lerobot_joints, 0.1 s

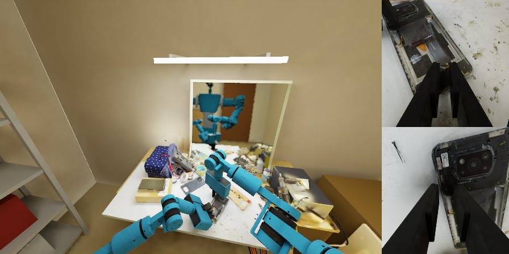R joints 153 -105 39 45 39 -99 -83, 553 -144 27, 0 0 -100, -77 -64 0, 15. L joints -107 -104 153 -89 -11 66 1, 450 -101 24, 25 -63 -74, -93 -37 0, 10. Torso joints 177. Base. Camera 51 -2 724, 90 0 -44, 0 -100 0
{"right_j1.pos": 153.0, "right_j2.pos": -105.3, "right_j3.pos": 38.9, "right_j4.pos": 45.0, "right_j5.pos": 38.7, "right_j6.pos": -98.8, "right_j7.pos": -83.2, "right_grip.pos": 21, "left_j1.pos": -107.2, "left_j2.pos": -103.7, "left_j3.pos": 153.3, "left_j4.pos": -89.1, "left_j5.pos": -10.9, "left_j6.pos": 66.2, "left_j7.pos": 1.5, "left_grip.pos": 14, "t1.pos": 176.6, "forward.pos": 0.0, "left.pos": 0.0, "turn_left.pos": 0.0}

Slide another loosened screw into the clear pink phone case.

{"right_j1.pos": 152.8, "right_j2.pos": -105.3, "right_j3.pos": 38.9, "right_j4.pos": 44.8, "right_j5.pos": 38.6, "right_j6.pos": -98.6, "right_j7.pos": -83.2, "right_grip.pos": 20, "left_j1.pos": -107.4, "left_j2.pos": -103.8, "left_j3.pos": 153.4, "left_j4.pos": -88.8, "left_j5.pos": -11.1, "left_j6.pos": 66.9, "left_j7.pos": 1.3, "left_grip.pos": 13, "t1.pos": 176.6, "forward.pos": -0.2, "left.pos": -0.1, "turn_left.pos": 0.0}
